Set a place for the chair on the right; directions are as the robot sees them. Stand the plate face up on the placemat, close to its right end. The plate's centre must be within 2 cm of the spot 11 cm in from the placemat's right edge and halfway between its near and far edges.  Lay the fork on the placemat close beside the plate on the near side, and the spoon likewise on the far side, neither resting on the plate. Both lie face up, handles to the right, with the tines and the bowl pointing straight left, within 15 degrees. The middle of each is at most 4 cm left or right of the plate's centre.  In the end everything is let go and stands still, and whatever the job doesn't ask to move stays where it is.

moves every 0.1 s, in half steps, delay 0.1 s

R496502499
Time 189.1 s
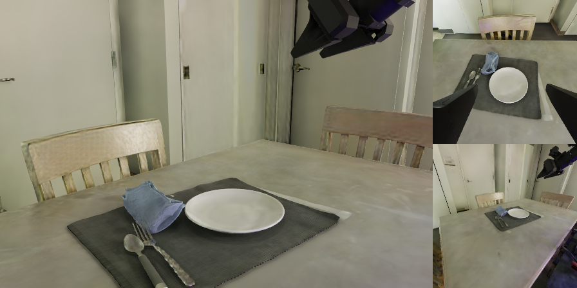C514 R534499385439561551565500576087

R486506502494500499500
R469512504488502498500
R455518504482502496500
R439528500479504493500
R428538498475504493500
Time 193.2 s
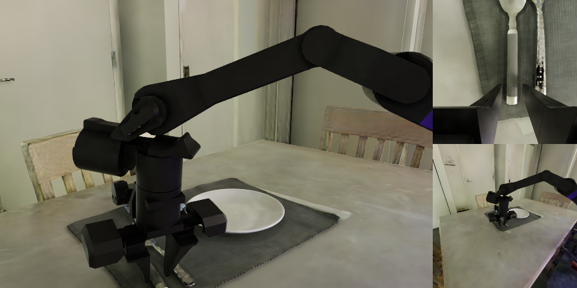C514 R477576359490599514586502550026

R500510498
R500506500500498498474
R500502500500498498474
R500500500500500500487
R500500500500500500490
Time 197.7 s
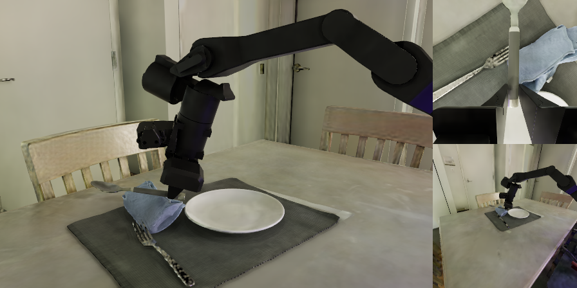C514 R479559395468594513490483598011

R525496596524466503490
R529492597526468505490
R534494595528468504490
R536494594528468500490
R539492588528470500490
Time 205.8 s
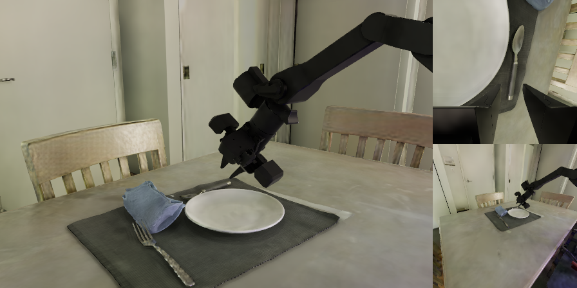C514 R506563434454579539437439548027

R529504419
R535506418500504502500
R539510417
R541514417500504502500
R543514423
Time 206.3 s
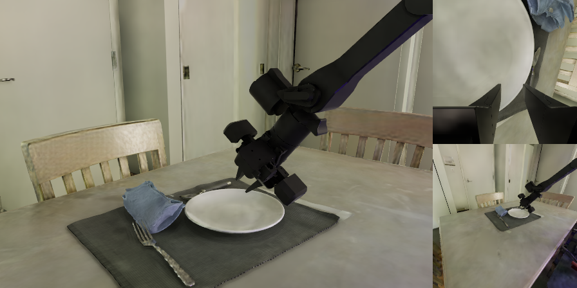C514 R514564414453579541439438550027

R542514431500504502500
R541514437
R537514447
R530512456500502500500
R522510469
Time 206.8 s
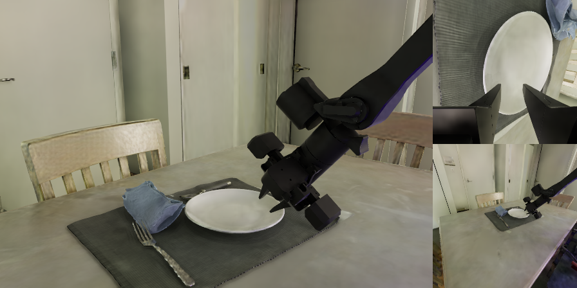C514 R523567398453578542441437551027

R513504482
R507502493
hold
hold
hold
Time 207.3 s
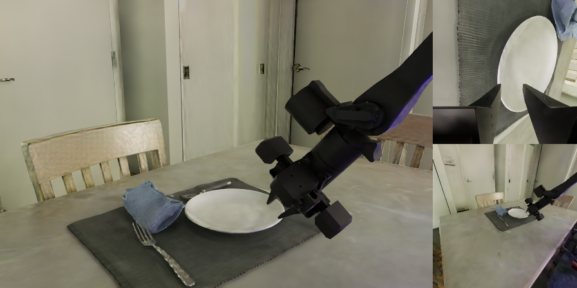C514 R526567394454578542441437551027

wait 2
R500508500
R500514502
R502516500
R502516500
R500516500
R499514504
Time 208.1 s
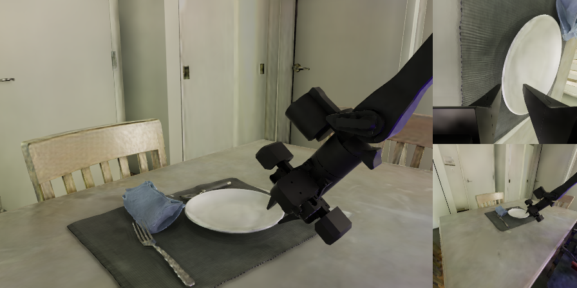C514 R526570394454578542441437551027

R500508502
R497506504
R497506504
R497508504
R496506503
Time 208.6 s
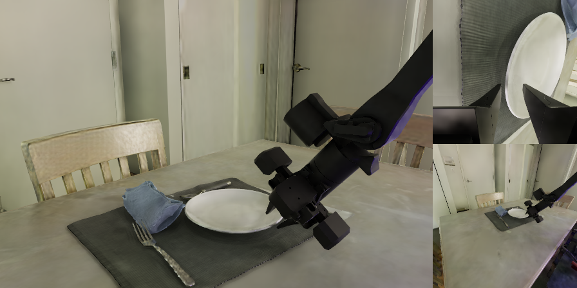C514 R525572395454578542441437551027

R495506505
R495506505
R495508505
R497506504
R495504505
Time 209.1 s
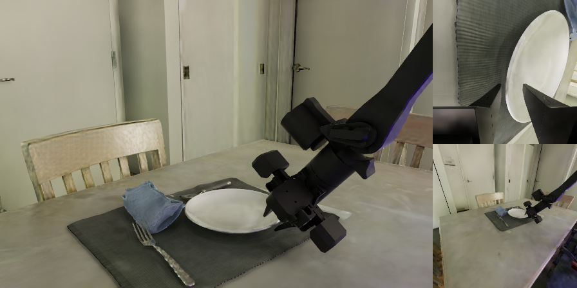C514 R524574396454578542441437551027

R495506505
R495508505
R497506504
R500502502500500500473
R500500502500500500473
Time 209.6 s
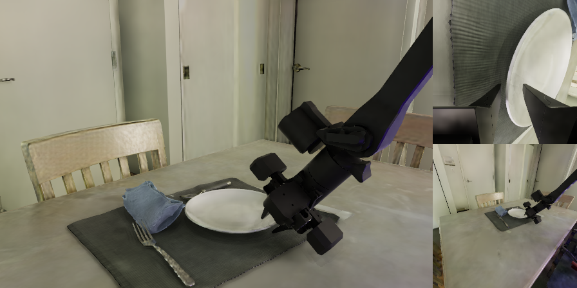C514 R524576396454578542441437551020

R498502502500500500488
R500500500500500500493
R500500500500500500493
R500500500500500500493
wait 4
R500492500502500502493
R500482500503500504493
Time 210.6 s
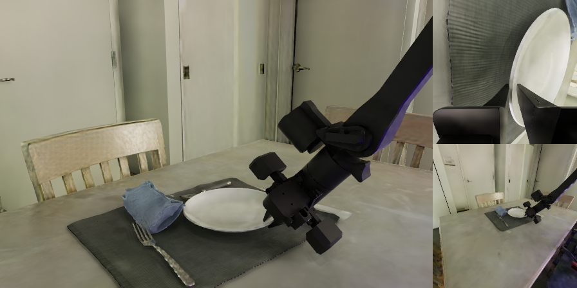C514 R523575397453577543442437551008

R502476500509500509493
R502476498512500514494
R500476500514500516495
R502474502516500518496
R503474506514502516496
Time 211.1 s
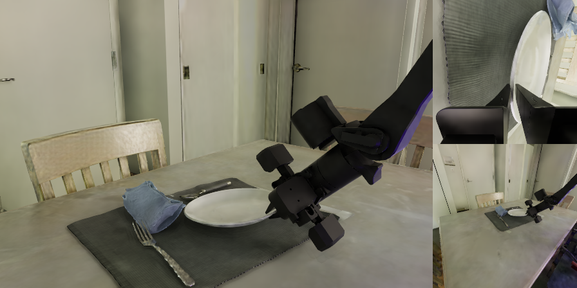C514 R524570396447569549448428546004

R505474509512504514496
R506474515513504512496
R508476519511504512496
R504484513507504507496
R499488506
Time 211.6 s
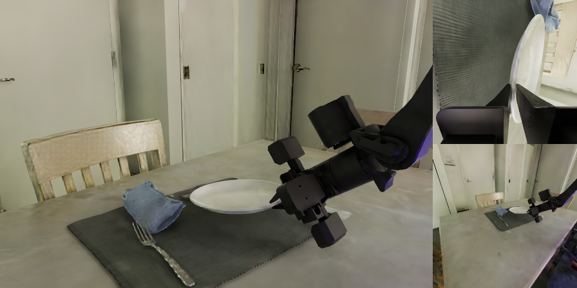C514 R526567399442560556456420540004

R496492501
R497492504
R497492504
R497492504
R498494502
hold
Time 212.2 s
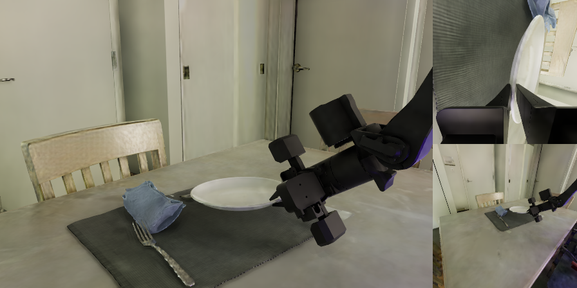C514 R526566399442558557457419540004

hold
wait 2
R505500511500502500496
R511500520500506500496
R515504524498508498496
R513508522497506496496
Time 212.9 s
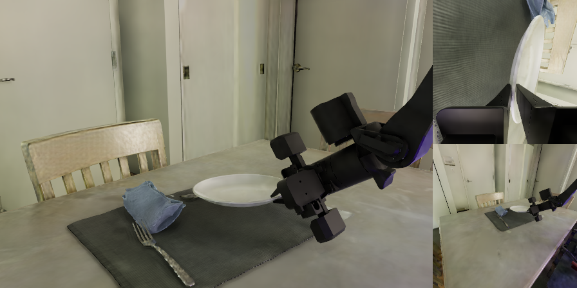C514 R527565402443558558458419540004

R508506515496504497496
R507510511495504495496
R505512509493502495496
R507514511493504493496
R505516509491502491496
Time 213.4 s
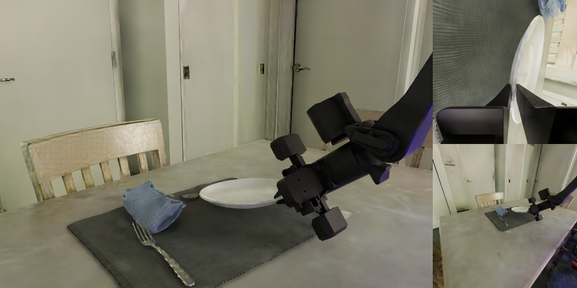C514 R529568405448563558457422546004

R502516502489500490496
R502516502489500490496
R500514502491500491496
R502514500493500493496
R502512498493500495496
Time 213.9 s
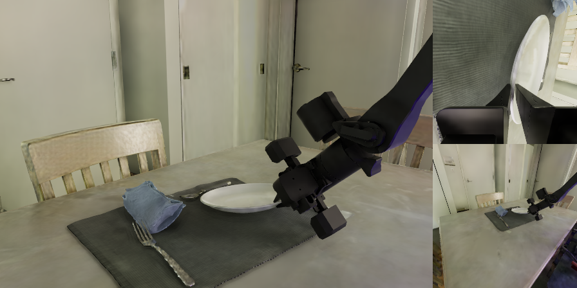C514 R529570406452570553452429551004

R502514498493500493496
R502516498493500493496
R502518498493500493496
R503516496493500493496
R504516497493500493496
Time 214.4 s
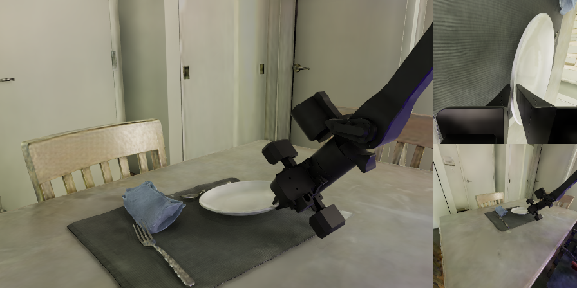C514 R529571407455574550450432554004

R504518497495500495496
R503520494495500495496
R505520495495500495496
R504518497497500496495
R504520497497500496495
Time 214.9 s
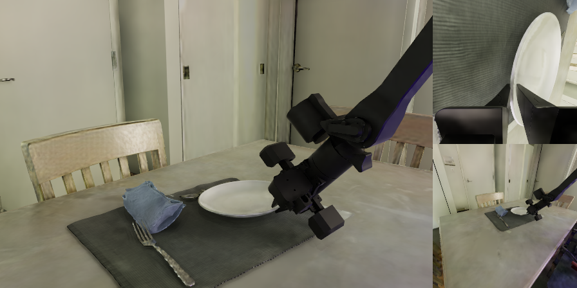C514 R528573407457576548448435556005

R507516495
R505512495
R505512495
R505512495
R505512495
R505508495
R503506496
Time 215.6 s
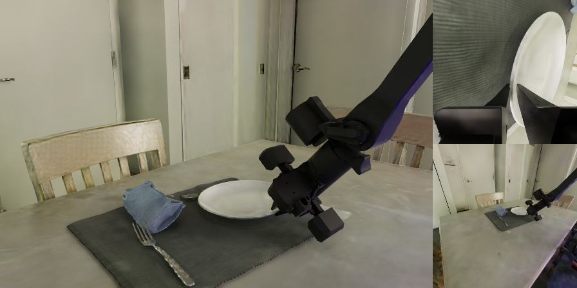C514 R528574407457577548448436556006

R504504499
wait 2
R500502500500500500521
R500502498498500500521
R500500500500500500518
R495490505
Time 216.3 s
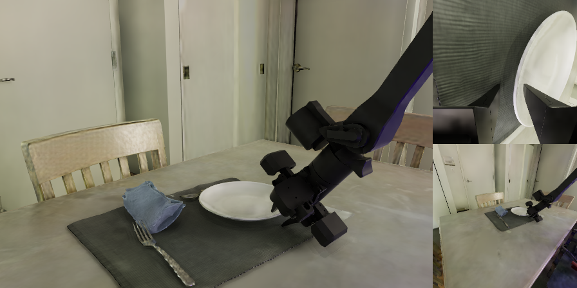C514 R530576405459579546447438558028

R497494504
hold
hold
hold
R503494494
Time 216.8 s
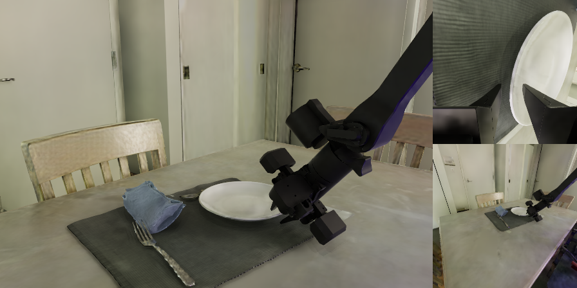C514 R529576406458578547447437557027

R509486491
R512484487
R512482487
R505482491496508501500
R501480492492516503500
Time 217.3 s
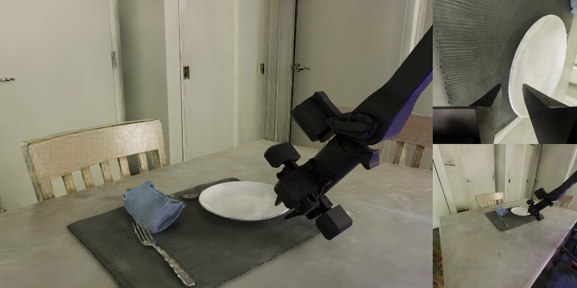C514 R531572404458578547447437557027

R497478494487524506500
R495478495487526506500
R494476497487528506500
R495478495487526506500
R496486497494516503500
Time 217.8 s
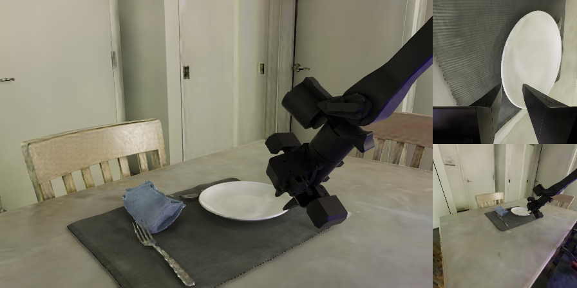C514 R530566402465581547464442573027

R498496500
hold
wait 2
R498500500498500502500
R492498501496504503500
R484498500494508503500
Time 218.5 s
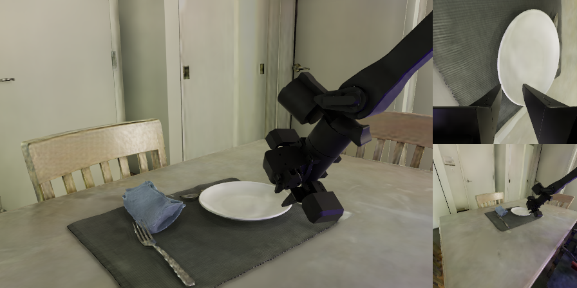C514 R529565402466582547468443576027

R474498499489512505500
R468498498487516508500
R460500497485518510500
R454500496483522510500
R448500493479526509500
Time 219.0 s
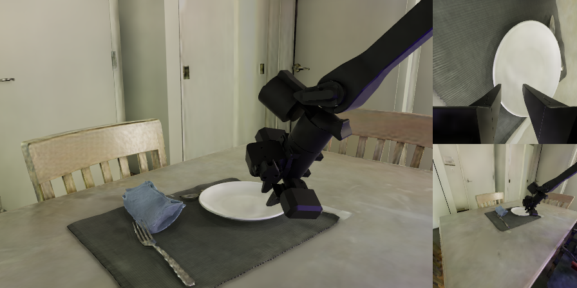C514 R521565402467584543482450585027

R447500489476528511500
R443498486476530511500
R440502482476534511500
R438502478475536509500
R439504476475536509500
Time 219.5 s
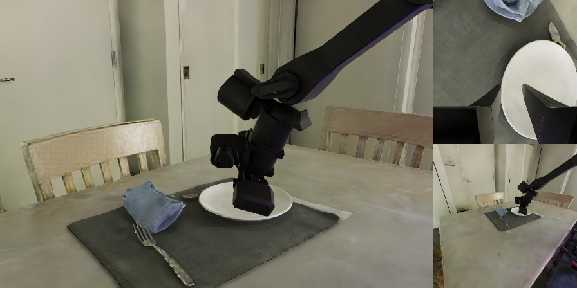C514 R507565399470589534509467594027

R441504472477538507500
R442504468477540507500
R444506464477540505500
R447506463479538505500
R451508459481538504500
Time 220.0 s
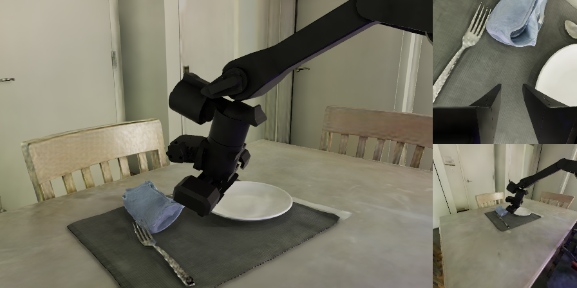C514 R492566392476593526542486590027

R458508456482538502500
R463508459484536500500
R467508461486534500500
R471508462488532500500
R475508464490530501500
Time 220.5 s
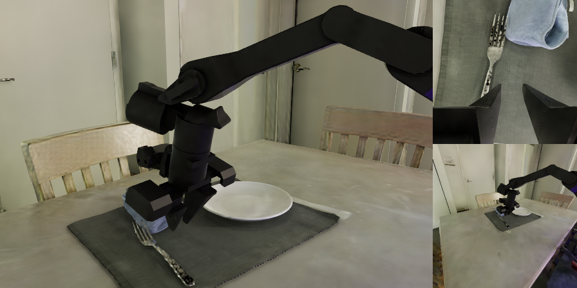C514 R482568382482596521568497573027

R480508467490526501500
R484506472492522499500
R489504478494518499500
R492502483496514499500
R495502489498508500500
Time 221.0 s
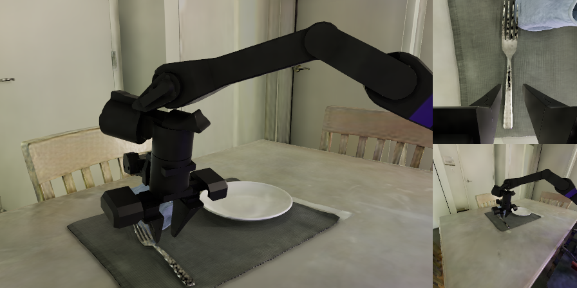C514 R478570375486597518581501558027

R499500496
hold
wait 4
R500506502
R499512504500498500500
R499514506
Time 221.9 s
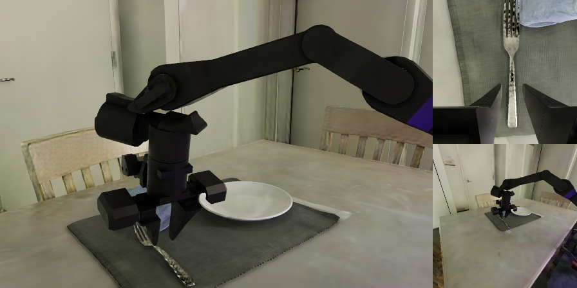C514 R477571374487598518583501556027

R500510502
R498506502500498502500
R499508504
R500508502
R501506504
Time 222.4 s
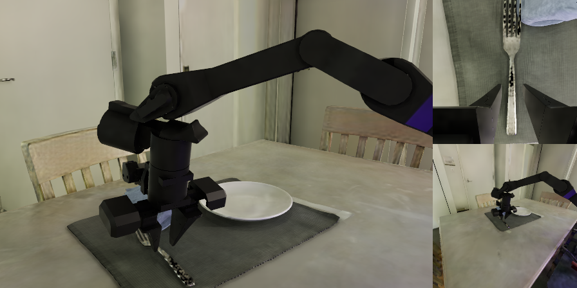C514 R477574375487598517582501557027

R500506502500498500500
R500508502
R500508500
R500510500
R500508500
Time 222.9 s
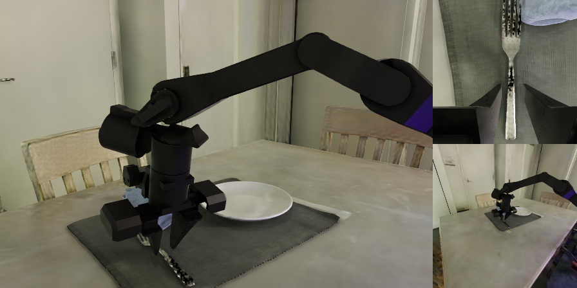C514 R477575375486598517581501558027

R500508500
R500510500
R500510500
R500508500
R500504500500500500474
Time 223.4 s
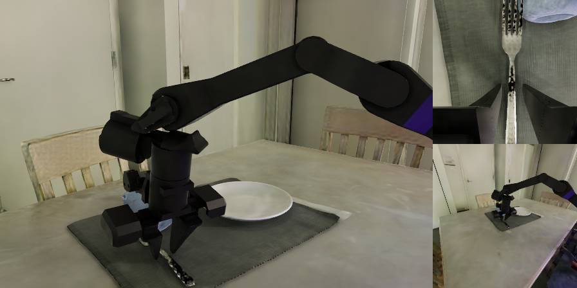C514 R477577376486598517581501558027

R500502500500500500474
R500500500500500500488
R500500500500500500494
R500500500500500500494
R500500500500500500494
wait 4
R500492500
R500482500
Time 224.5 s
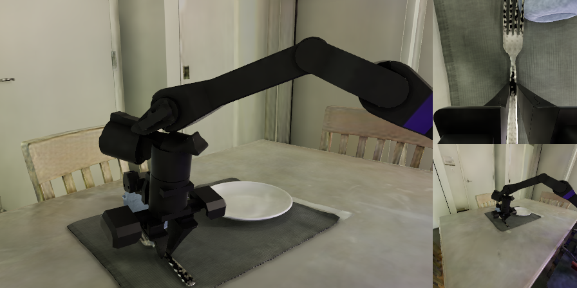C514 R477578375487598517581501558007

R502474498500494500494
R503472494500490500494
R505476491502480500494
R508478489502472500494
R508480487500466498494
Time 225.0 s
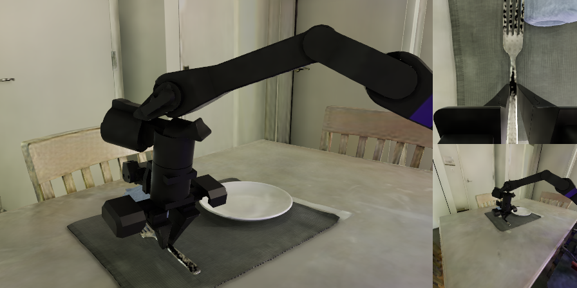C514 R478573374485598516576500566007

R510478489500468498494
R510480487502470498494
R510480489502470500494
R508480489500468500494
R508480487500468500494
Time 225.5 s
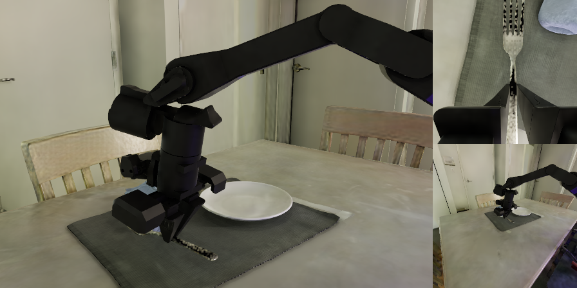C514 R481568371483598512555499584007

R505486491502480500494
R503494496500494500494
hold
hold
hold
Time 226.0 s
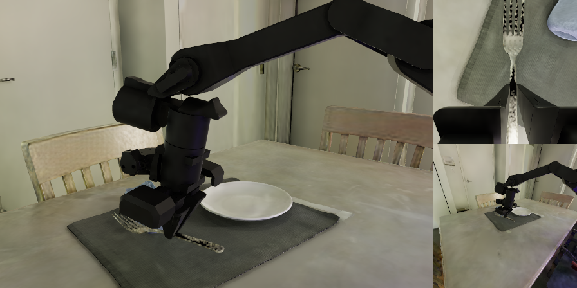C514 R481566369482598510545500590007

hold
R502500502
R505498507502496500494
R511502512502492498494
R514502516501486496494
R519502523501484496494
R525502528502480498494
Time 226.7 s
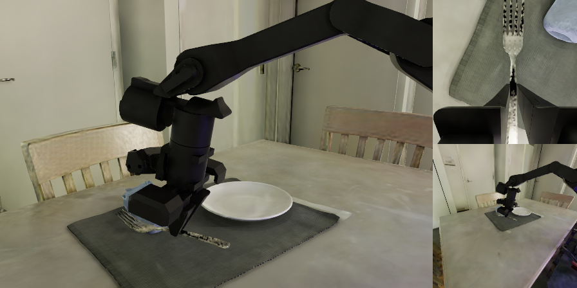C514 R484566372482598509539499592007

R530504530502476498494
R536504533503474496494
R538502535503472496494
R541504538503468496494
R548506537501466496494
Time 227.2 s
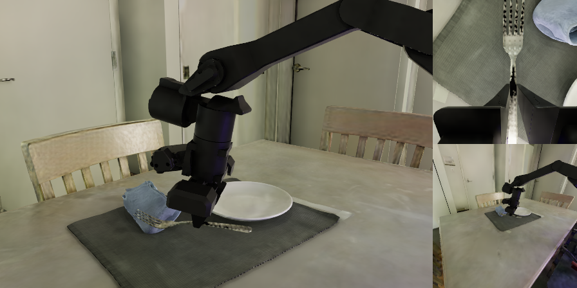C514 R492567380483598506518497598007

R550506537502466498494
R551504537502464498494
R554506535502462498494
R554504534502462500494
R557506530502464500494
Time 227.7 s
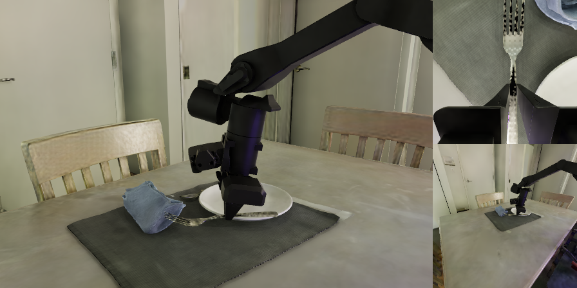C514 R506568389483599502487496599007

R557506528504464501494
R557506526504462501494
R555504524504464503494
R554506519504464503494
R552506517503466504494
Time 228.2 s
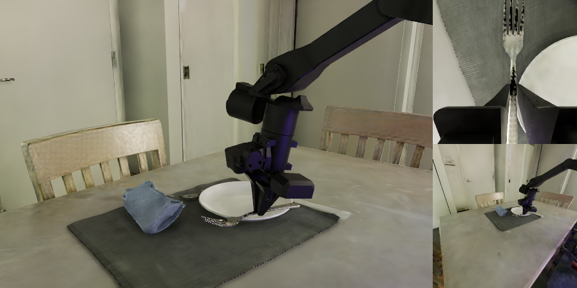C514 R520569396482598498457494590007

R548504515503468504494
R545504512503470504494
R541504508504474503494
R538504505504476503494
R534504505504478503494
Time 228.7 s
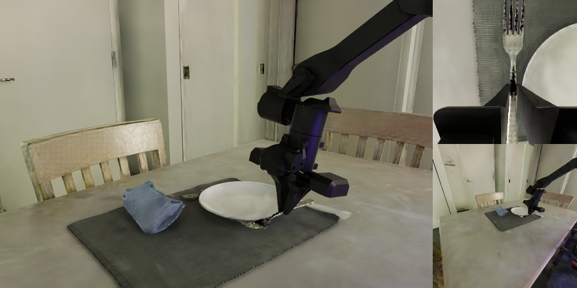C514 R532570399479598495436490576007

R528504504504482503494
R522502503504486503494
R516500502502490502494
R508500501502494502494
hold
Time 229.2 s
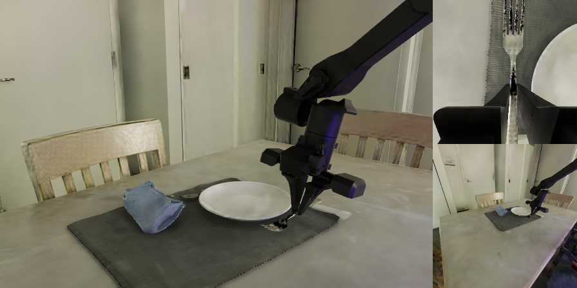C514 R538571400478597495427487567007

hold
hold
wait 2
R500506500
R498510502
R498514502
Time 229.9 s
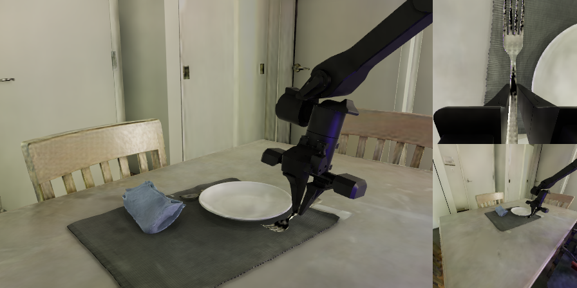C514 R538571400477597495427486566007

R498512502
R500510502
R500508502
R500510502
R498510500
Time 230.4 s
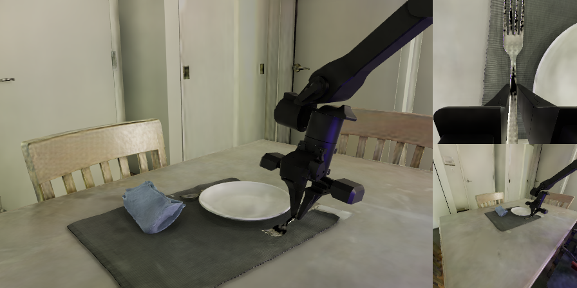C514 R537573400477597495427486566007

R498510502
R498510502
R500508502
R498508502
R498510500
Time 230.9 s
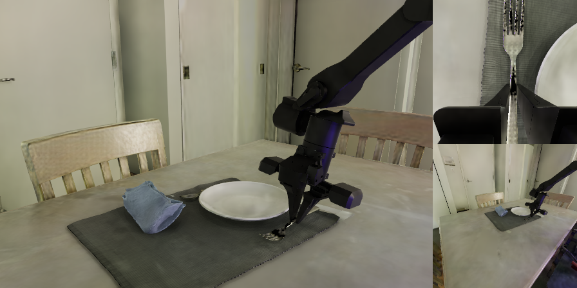C514 R537576401477597495427486566007

R498510500
R500510502
R500506502
hold
hold
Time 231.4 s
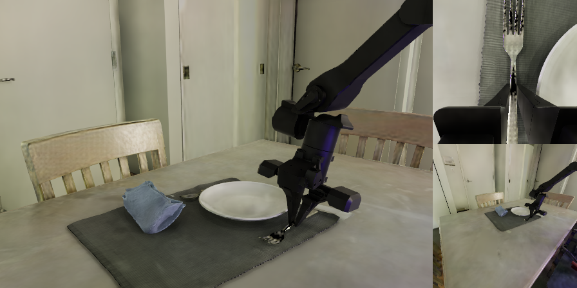C514 R537577401477597495427486566007

hold
R500502500500498500515
R500502498498498500515
R500502500498500500514
hold
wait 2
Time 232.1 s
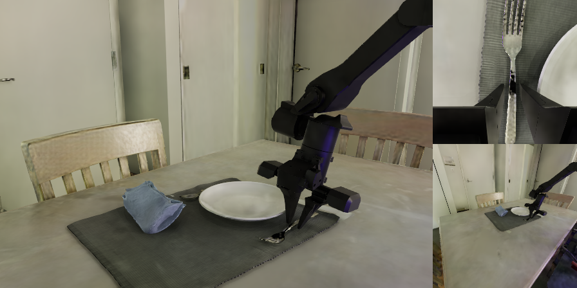C514 R536578401477597494426486566020

hold
R502488498
R504476499
R506470499502500500506
R506472497502500500506
R507474493500500500508
R509474493500500500505
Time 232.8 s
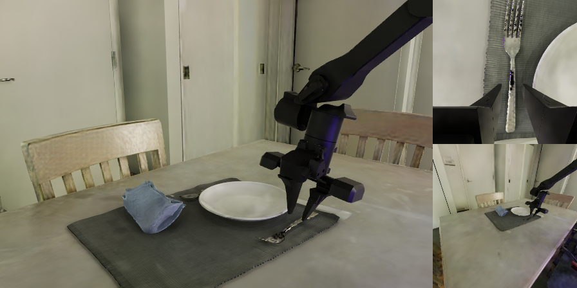C514 R538572400477597495426486566027

R509472493500500500508
R509472493500500500505
R507474493500500500508
R507474491500500500505
R507472493502500500508
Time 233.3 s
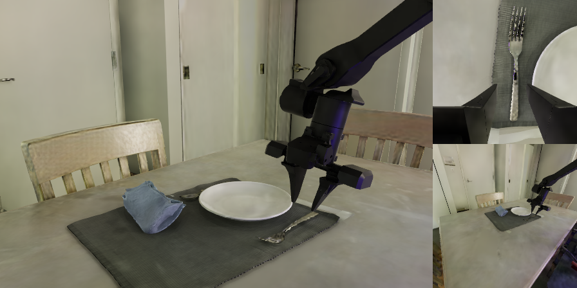C514 R540566398478597494427487567038

R507472493502500500505
R507484495
R502496498
hold
hold
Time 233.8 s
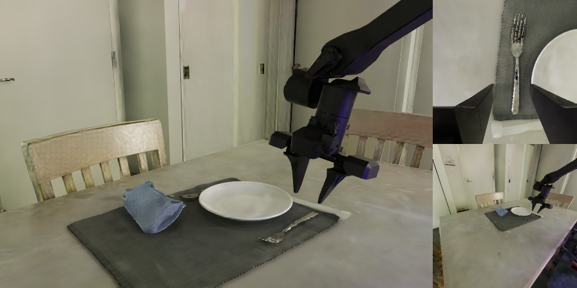C514 R541562397477597495427487567045

hold
hold
hold
hold
hold
